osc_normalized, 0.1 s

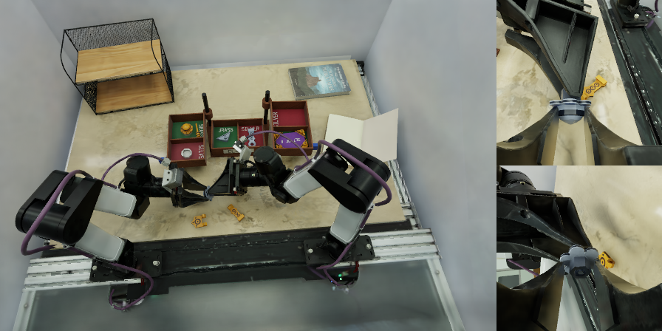R 186 43 94, 18 94 -29, 23 -33 -92, 35. L 181 74 87, -5 -99 -11, -100 5 2, 28. Camera -166 -35 902, 47 -3 -88, -8 -100 -1

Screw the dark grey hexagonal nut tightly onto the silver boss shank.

[-0.002, -0.001, -0.002, -0.005, -0.096, 0.031, 0.19, 0.000, 0.000, 0.000, 0.000, 0.000, 0.000, 0.99]
